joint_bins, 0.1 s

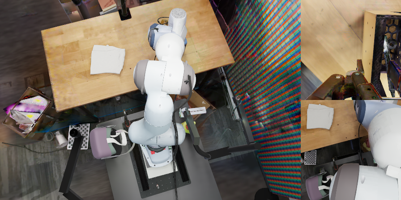R joints -17 15 -9 -126 2 140 100, 498 -240 133, -1 -1 -100, 79 -61 0, 39. Camera -120 58 1422, 25 -6 -97, -26 -97 0

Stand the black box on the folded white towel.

128 129 128 128 128 129 128 110
